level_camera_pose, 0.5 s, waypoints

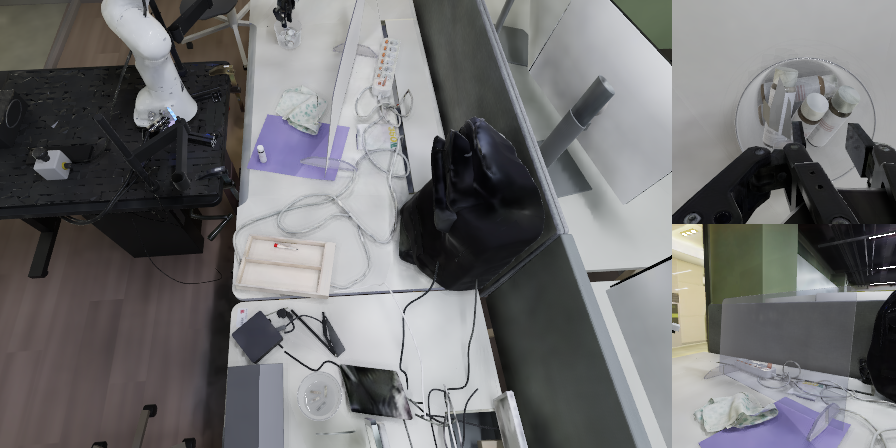R -201 1045 1460, -1 100 0, -45 0 -89, 37. Camera 1150, 0 89 45, 100 0 0
R450761615499600500455500411037

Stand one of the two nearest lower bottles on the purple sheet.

R453765616475597498420479444033
